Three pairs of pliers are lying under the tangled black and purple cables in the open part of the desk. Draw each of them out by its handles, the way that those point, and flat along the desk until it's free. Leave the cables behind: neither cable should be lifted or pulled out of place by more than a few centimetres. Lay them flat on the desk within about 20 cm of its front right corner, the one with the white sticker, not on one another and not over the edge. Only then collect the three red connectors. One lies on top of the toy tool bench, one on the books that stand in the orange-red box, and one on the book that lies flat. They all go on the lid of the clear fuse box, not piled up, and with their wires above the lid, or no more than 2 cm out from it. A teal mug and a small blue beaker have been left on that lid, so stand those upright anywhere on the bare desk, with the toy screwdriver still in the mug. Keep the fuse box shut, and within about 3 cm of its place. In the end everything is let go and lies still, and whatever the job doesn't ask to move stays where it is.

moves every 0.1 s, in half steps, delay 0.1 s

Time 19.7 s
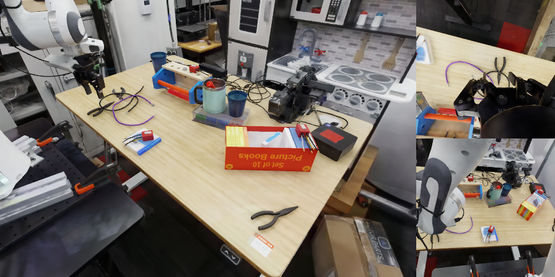C539 R385613464501600502412500548065e392454400

R477514523
R486512510
R494510502
R494508498
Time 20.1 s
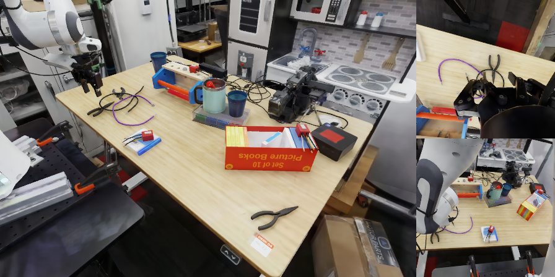C539 R381613468500600502412499547065e390456402

R494508498
R494508498
R494506498
R496504500
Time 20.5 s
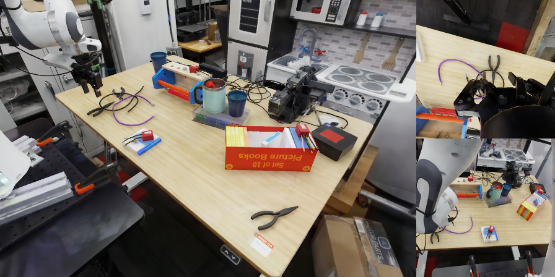C539 R381614468500600501412500547065e390456403

hold
hold
hold
hold
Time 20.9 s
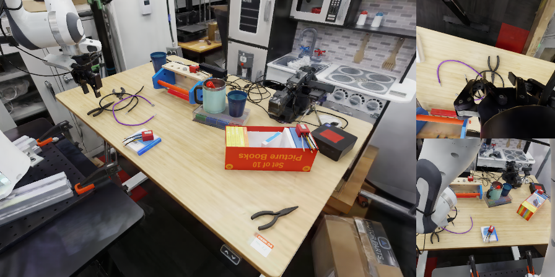C539 R380615468500600500412500547065e391457403

hold
hold
R498510494
R496520488
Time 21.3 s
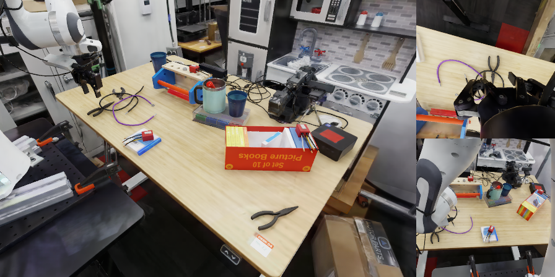C539 R381615468499600500412500547065e391457403

R491540480
R487558472
R487566476
R489570480
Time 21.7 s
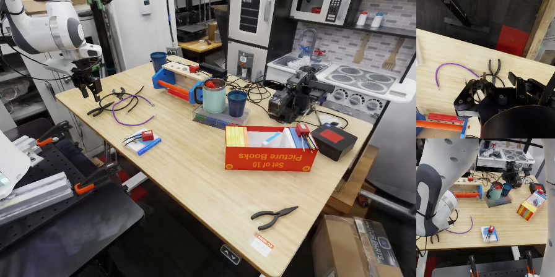C539 R379619465499600498411500546065e391460406

R494560490
R498552500
R500540508506502496500
R500532512506502496500
